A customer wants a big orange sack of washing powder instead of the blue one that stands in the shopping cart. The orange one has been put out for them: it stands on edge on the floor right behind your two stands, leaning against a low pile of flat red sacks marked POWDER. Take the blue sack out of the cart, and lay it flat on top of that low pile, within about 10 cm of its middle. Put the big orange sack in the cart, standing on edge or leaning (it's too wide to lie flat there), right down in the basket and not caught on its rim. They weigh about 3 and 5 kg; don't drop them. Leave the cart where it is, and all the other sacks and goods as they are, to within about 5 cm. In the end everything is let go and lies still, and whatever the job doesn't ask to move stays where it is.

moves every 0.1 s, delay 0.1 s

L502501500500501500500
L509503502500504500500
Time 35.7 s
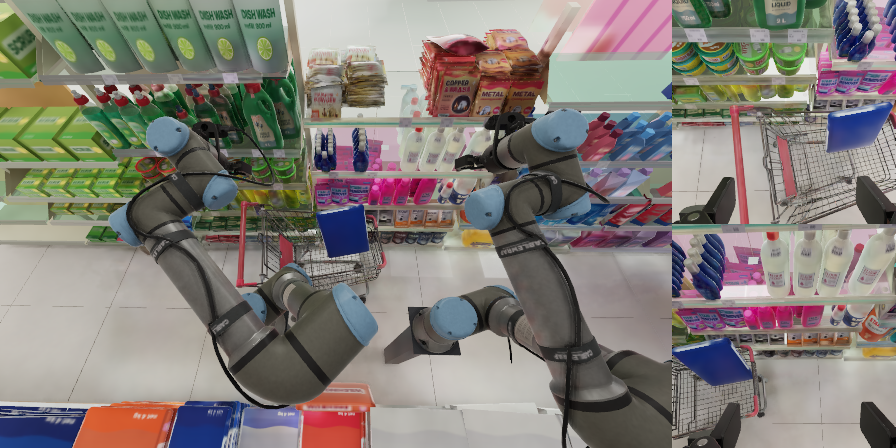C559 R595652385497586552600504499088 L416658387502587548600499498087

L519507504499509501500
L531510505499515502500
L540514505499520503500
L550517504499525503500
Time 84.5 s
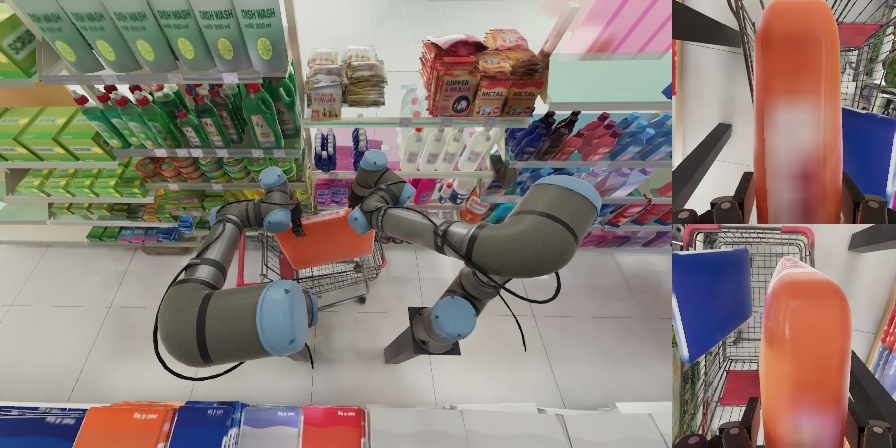C559 R507728390481598496517499402062 L459731381512599501483501599062

R498512506 L499515505
R498512506 L499515506
R498512506501500500490 L499515506
R497512506 L499515505
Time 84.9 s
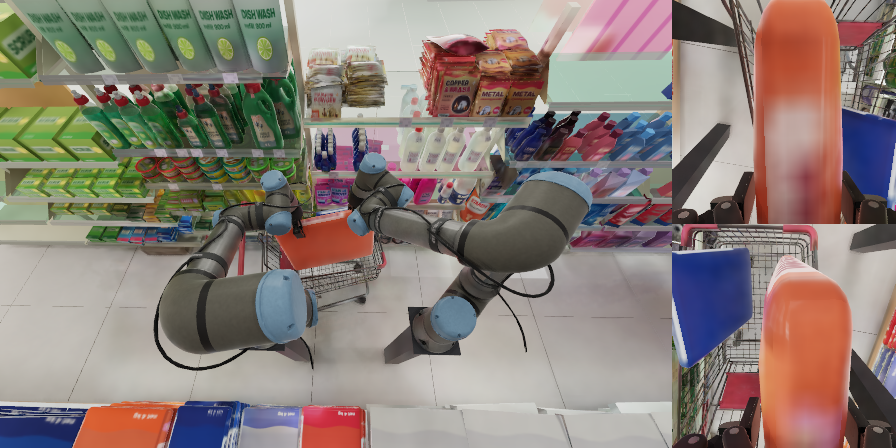C559 R507733391482598496517499402062 L459737382513599501483501599062

R497513506 L499515505
R497513506 L499515505
R498507505 L499510504
R498507504 L500510504
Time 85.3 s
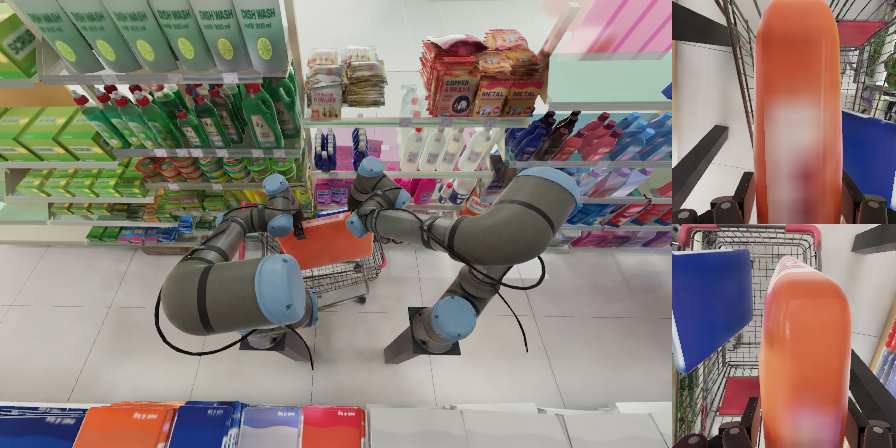C559 R507738393482598496517499402062 L459742383512599501483501599062

R498508504 L499511504500500499490
R498513505 L499515504
R498513505 L499515504
R498513505501501500490 L500515504
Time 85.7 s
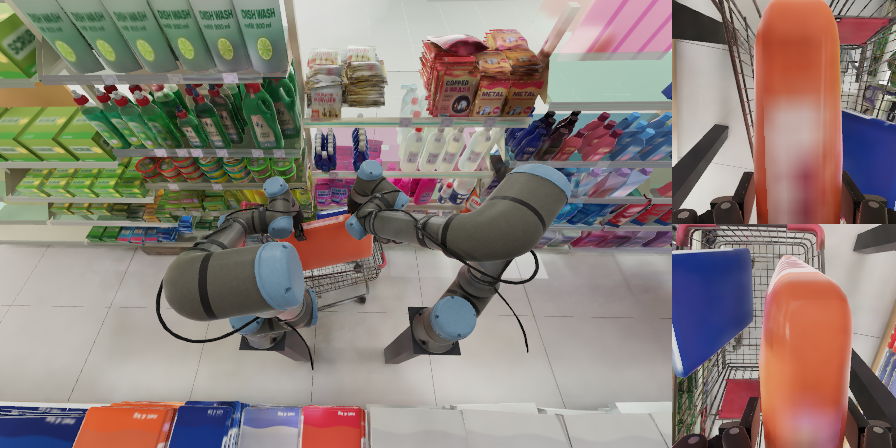C559 R507743394482598496518499402062 L458748384513599501483502599062

R499513504 L500515505
R498513505 L500515505
R498513505 L499515504501501500490
R498508504 L499510503
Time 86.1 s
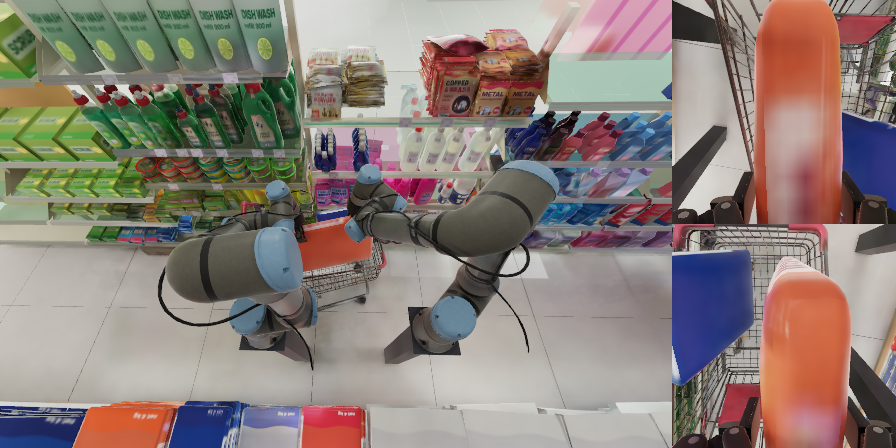C559 R507749394483598496517499401062 L458754385513599501483502599062

R498507503 L500510503
R498508504 L500512503
R498513504 L500516503
R499513504 L500516503
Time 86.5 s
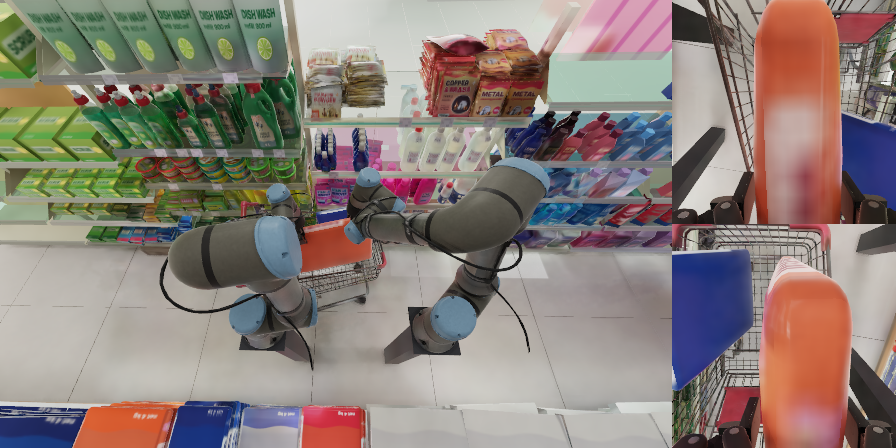C559 R507754395483598496517499401062 L458758386513599501484501599062

R499513504 L500516503
R499513504 L500516504
R498513504 L500515504500500499490
R498513504501501500490 L500515503
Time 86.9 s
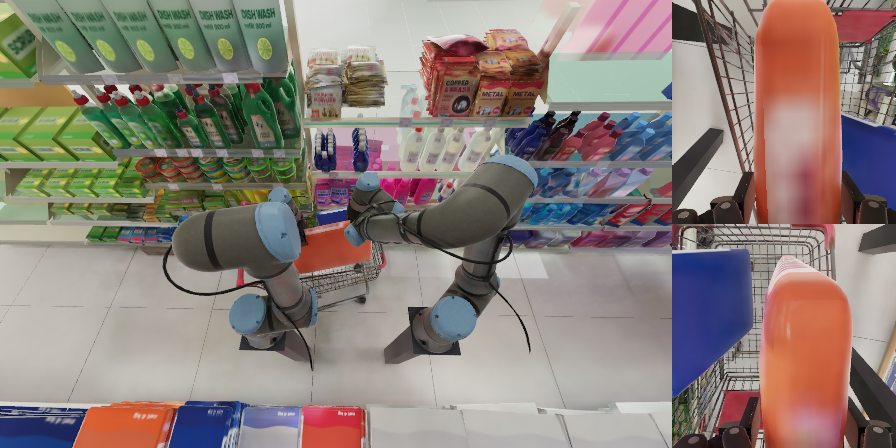C559 R507759395483598496517499401062 L458763387514599501484501599062

R498508503 L500510503
R499508503 L500511503
R498509503 L500512503
R498514503 L500516503501501500490
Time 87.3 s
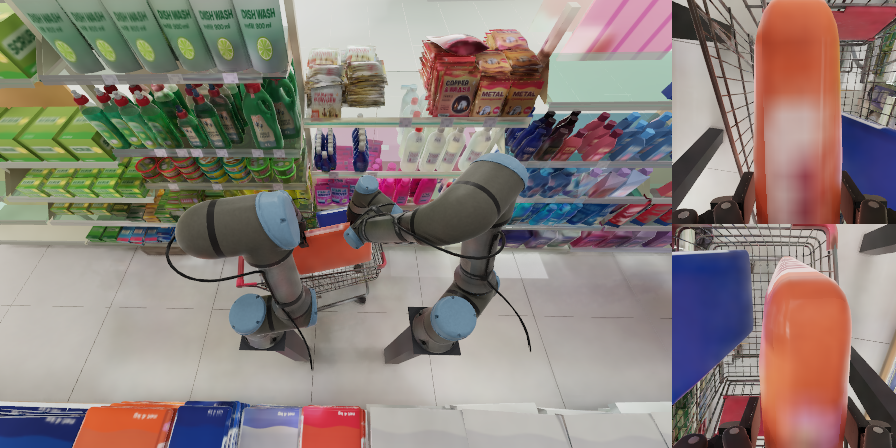C559 R507764396484599497516499401062 L458769387515599501484502599062

R499514503 L500515503
R499514503 L500515503
R499513503 L501516503
R499513503 L500516502
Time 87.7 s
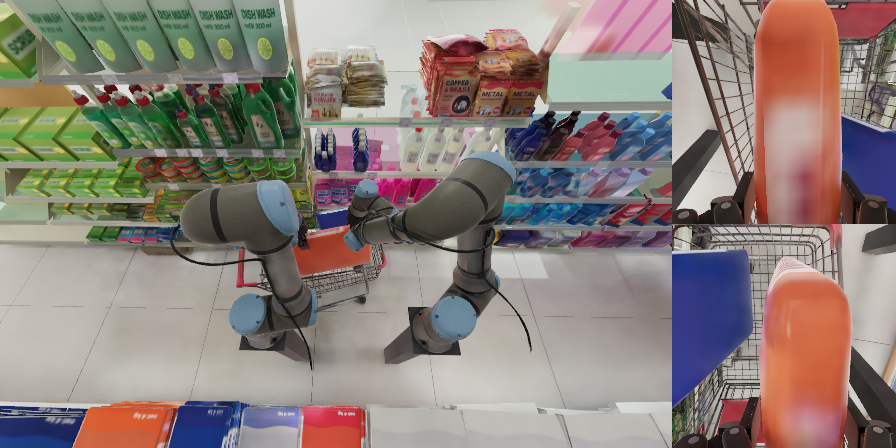C559 R507769396484599497516499401062 L458774388515599501485501599062

R499513503501501501490 L500516503
R498509503 L500510502
R499509503 L500511502
R499510503 L500512502
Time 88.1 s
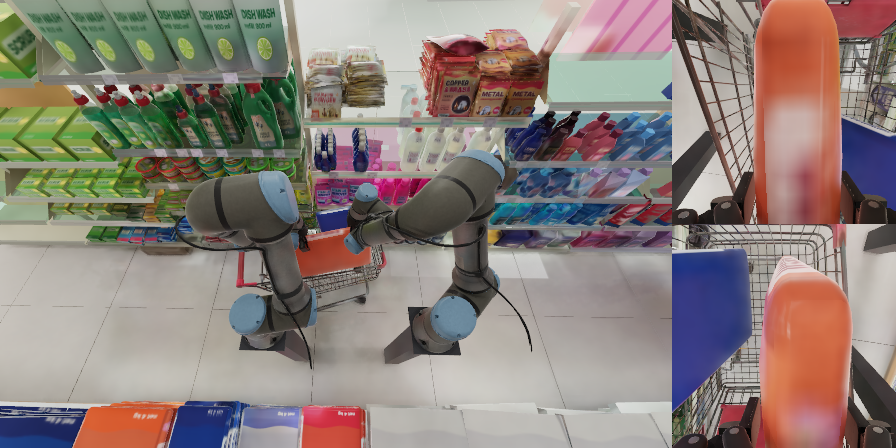C559 R507774396484599497515499401062 L458779388515599501485501599062

R499513503 L501516502
R499514503 L501516502500501500490
R499513503 L501516502
R499514503 L501516503
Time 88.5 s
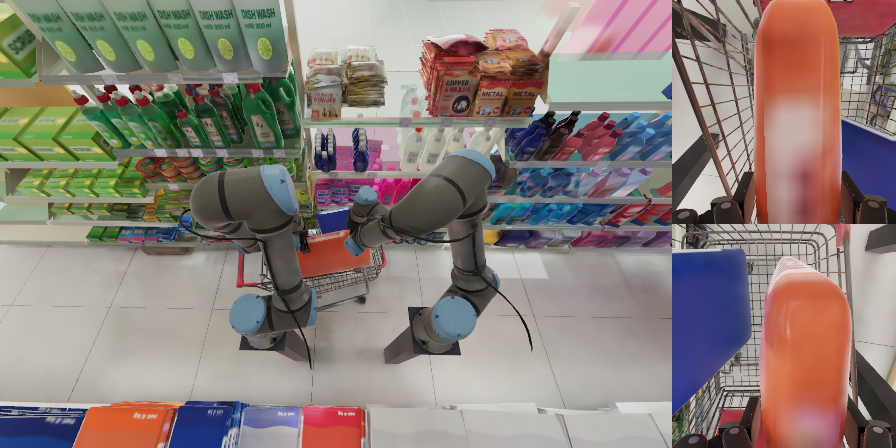C559 R507780396484599497515499401062 L459785388515599501485501599062

R499513503501501500490 L501516502
R499513503 L501516503
R499508503 L500511502
R498508503 L500510502
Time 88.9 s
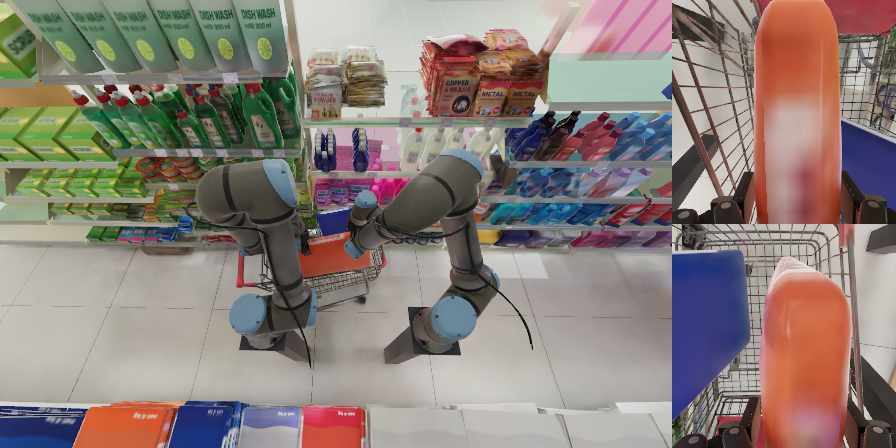C559 R508786396484599497514499401062 L459791388515599501486502599062

R498507503 L500509502
R499510503 L501512502
R499508503 L501510502
R498507503 L500509502
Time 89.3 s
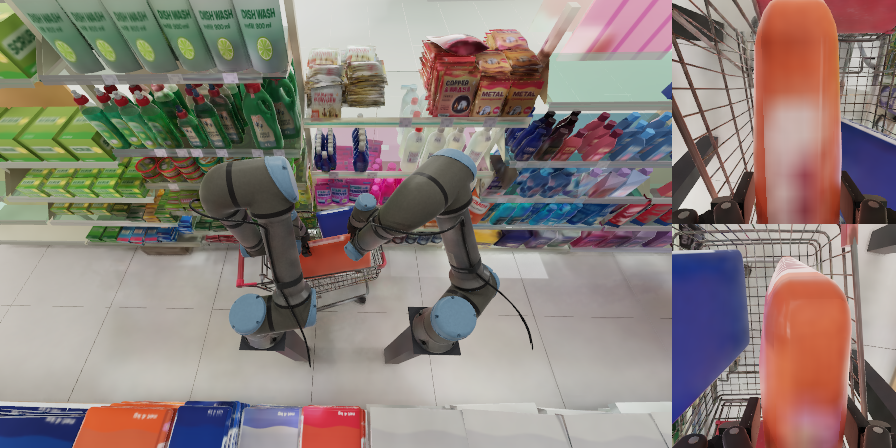C559 R508790396484599497514499401062 L459795388515599500486502599062

R498506503 L500508502
R498505503 L500507502
R498504503 L500506502
R498503504 L500506503501501499490
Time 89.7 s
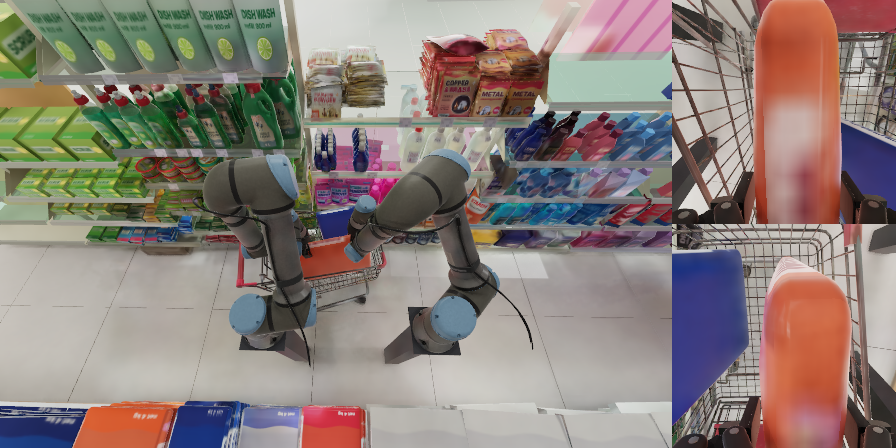C559 R508792396484599497514499401062 L459797388515599500486502599061

R498503504 L500505503
R498503504 L500505503
R498502503 L500504501
R498502503 L500504501
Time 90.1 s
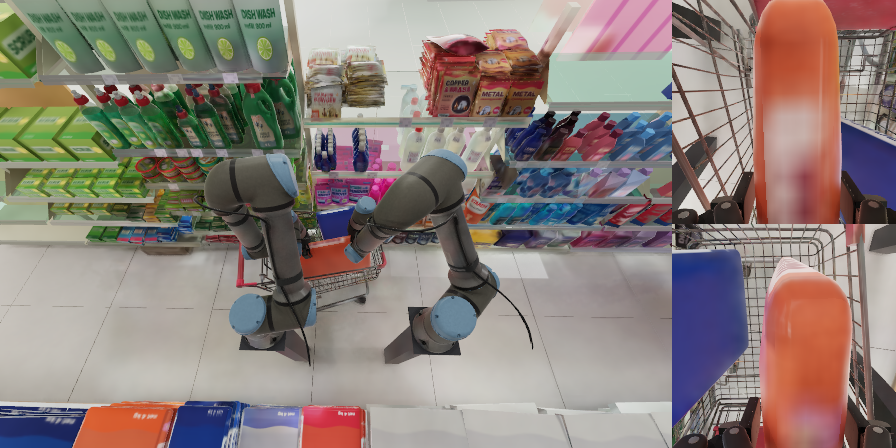C559 R508794396484599497514499401062 L459799389516599501487501599062

R498501503 L500503502
R498501503 L501503502
R498500503 L501503502
R498500503 L500502502
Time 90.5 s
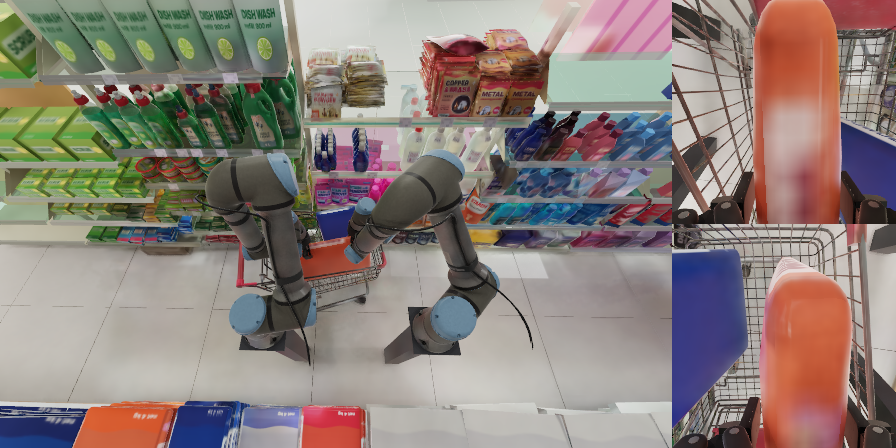C559 R508796396484599497514499401062 L460801389516599501487501599062

R498500503 L500502502
R498500503 L500502502
R498500503 L500502502
R498500503 L500502502
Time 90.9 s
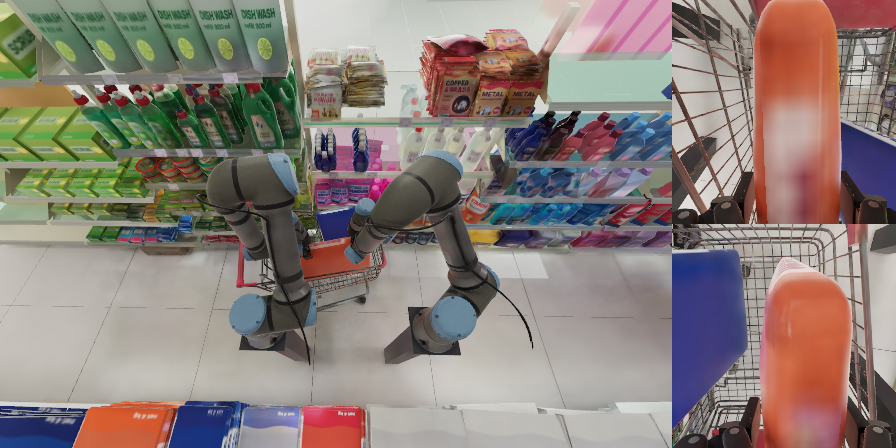C559 R508797396484599497514499401062 L460802389516599501487501599062

R498500504 L500502502
R498500503 L500503502
R498500503 L500502502
R498500503 L500502502
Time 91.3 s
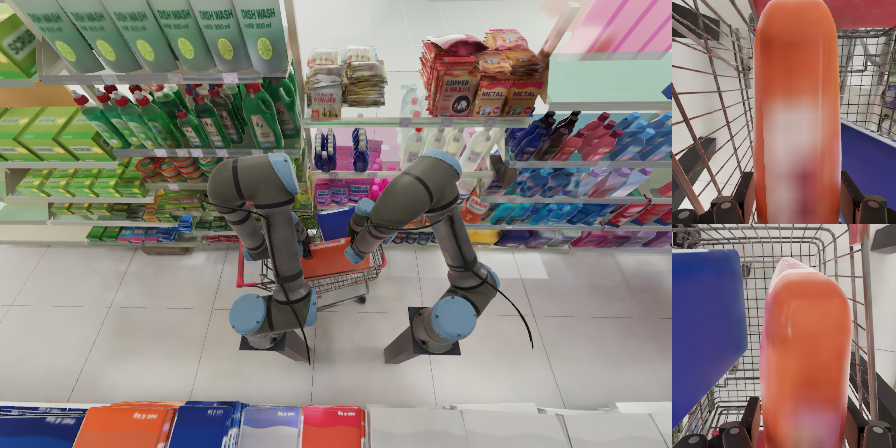C559 R508798396484599497514499401062 L460803389516599501487501599062

R498499503
R498498503
R498497503
R498497503
R498497503
R498497503
R498497503
R498498503
R498498502
R498498502
R498497502
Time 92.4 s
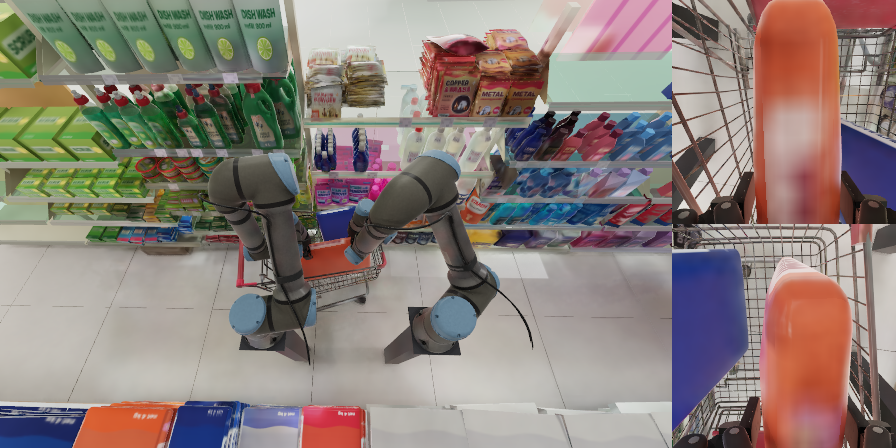C559 R508798397484599497514500401062 L460803389516599501487501599062

R498498502 L500501500
R498500502 L500502500
R498500502 L500503500
R498500502 L500502500
R498499502 L500502500
R498500502 L500502500
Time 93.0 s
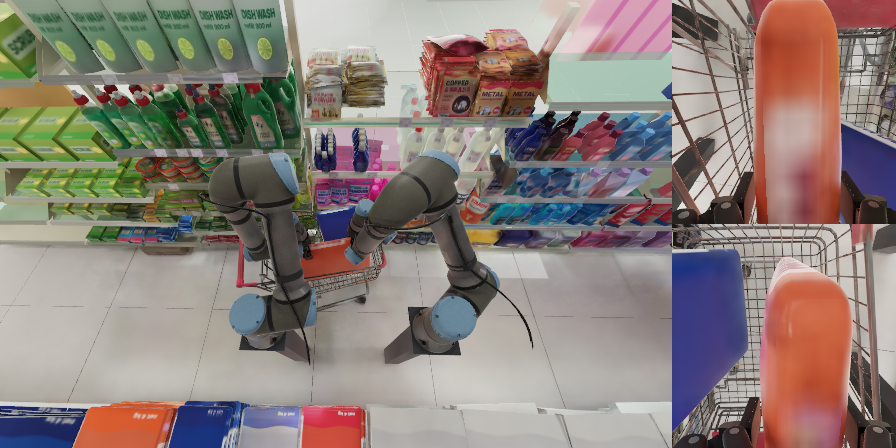C559 R508799397484599497514500401062 L460804389516599501487501599062

R498501502 L500503500
R498500502 L500502500
R498500502 L500502500
R498500502 L500502500
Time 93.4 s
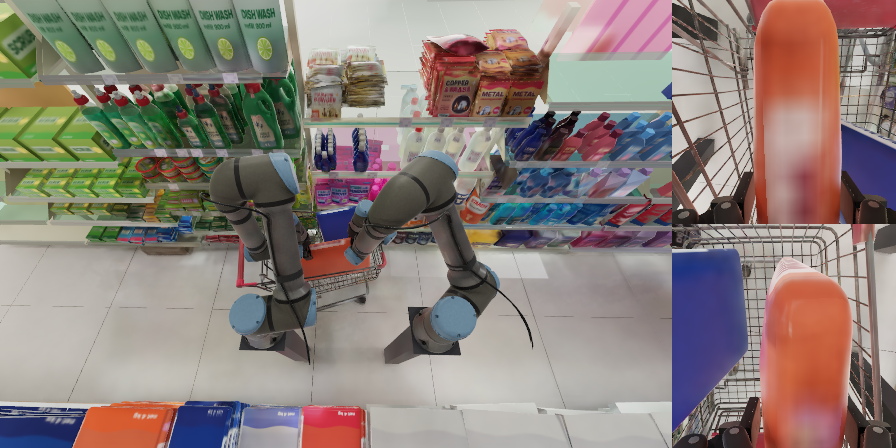C559 R508800397484599497514500401062 L460805389516599501487501599062

R498500502 L500503500
R498499502 L500502500
R498499502 L500502500
R498500502 L500503500
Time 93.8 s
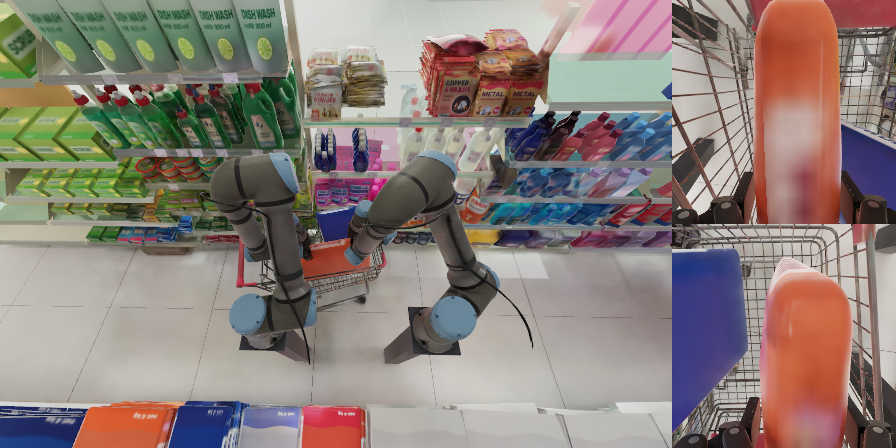C559 R508800397484599497514500401062 L460805389516599501487501599062

R498501502 L500503500
R498500502 L500502499
R498500502 L500502499
R500500500 L500500500
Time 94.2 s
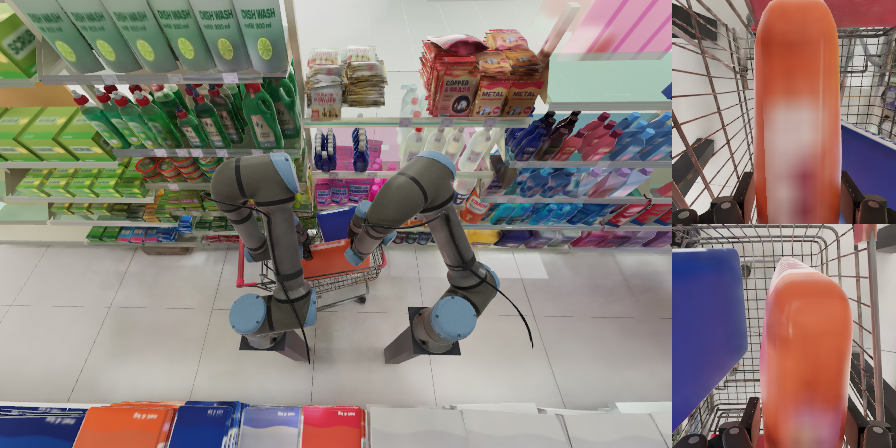C559 R508801397484599497514500401062 L460806389515599501487501599062

hold
hold
hold
hold
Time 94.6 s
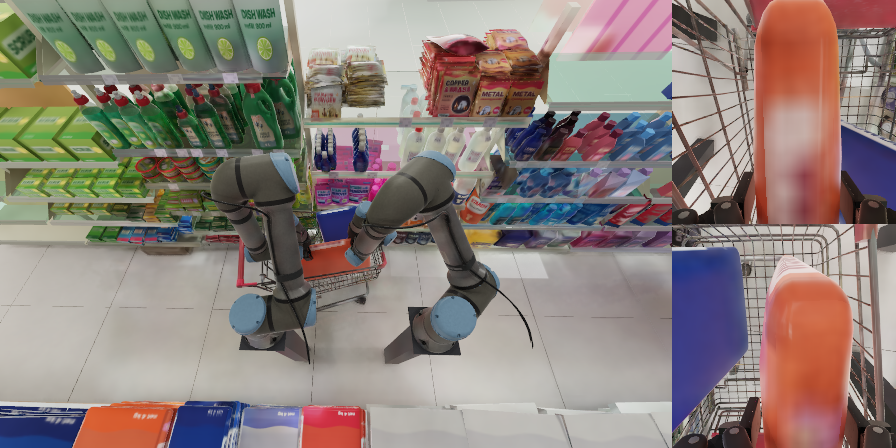C559 R508801396484599498514500401062 L459806389515599501487501599061

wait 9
R500500500500500499514 L500500500500500500514
R500501500500500499513 L500501500500500500512
R500501500500500499513 L500501500500500500512
R499500501500500501505 L500501498499500500505
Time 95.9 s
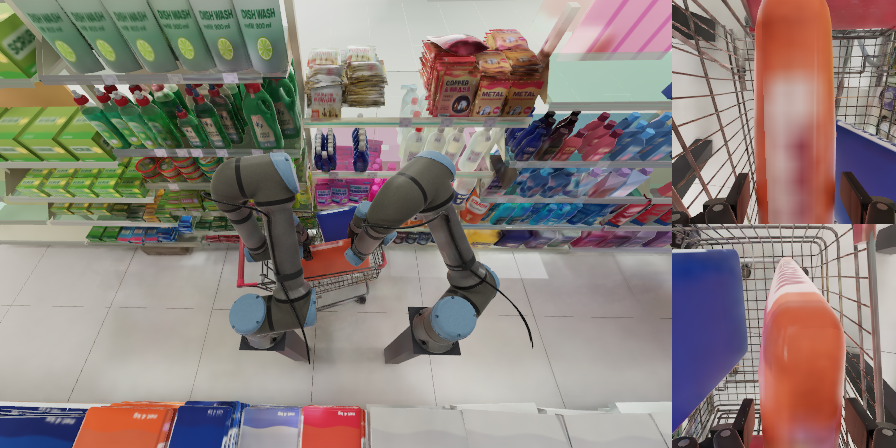C559 R509801396485599498514500401072 L459806390515599502487500599071

R500500495501500501500 L502501491501500500500
R501501489503500501500 L502501486503500500500
R502501483505499500500 L503501482505499501500
R502500483505499500500 L502501483505499501500
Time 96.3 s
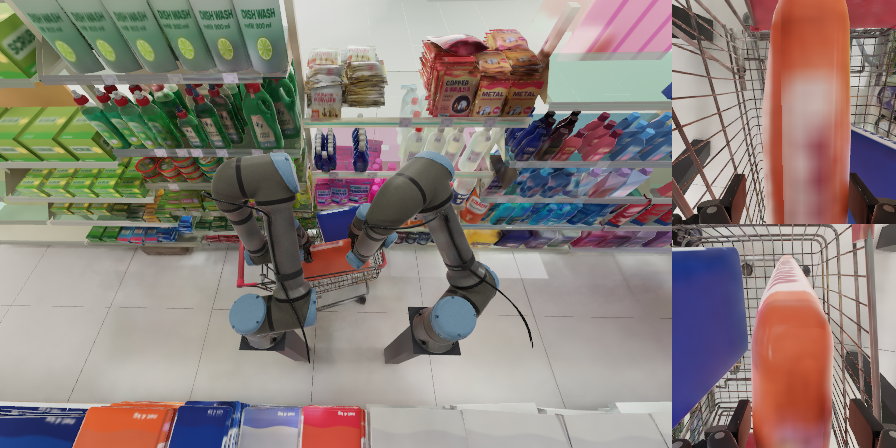C559 R509801394483599501514503401075 L460806387515599505487496599073

R502500488503499500500 L502501487503499501500
R502500489503500500500 L502501487503500500500
R502501488504500501500 L502502486503500500500
R503502483506500501500 L503502482504500500500
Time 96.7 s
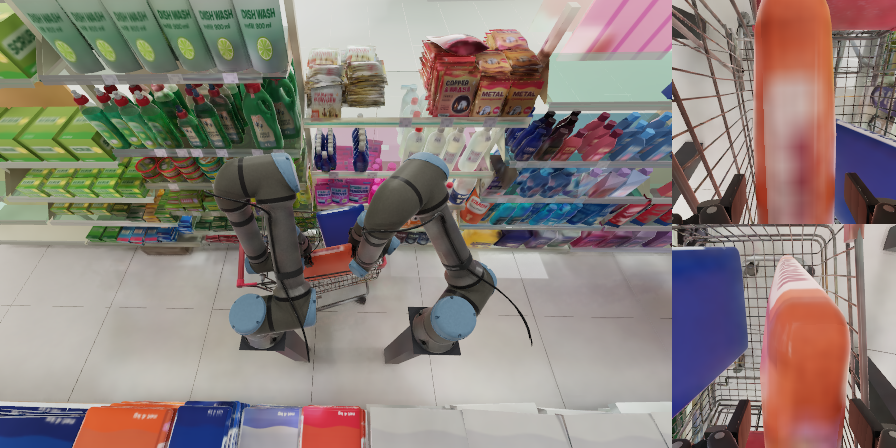C559 R509801389483598506515508401075 L461806382514598511486491599073

R503502483505500501500 L503502483504499501500
R502501489504500500500 L502501488503499501500
R500485493501500499507 L500486491502499500507
R498470495500500499507 L497470494500500500507
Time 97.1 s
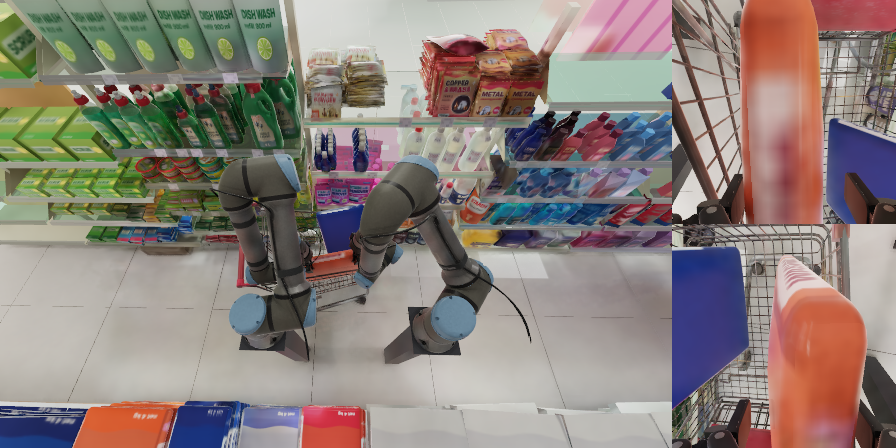C559 R510801385482598510515513402075 L461806378513598515486487598074

R496457494500500500513 L496457493500500500513
R496457494501500500507 L496457494500500500507
R503453498501500500506 L499453501500500500506
R511449502 L501450508
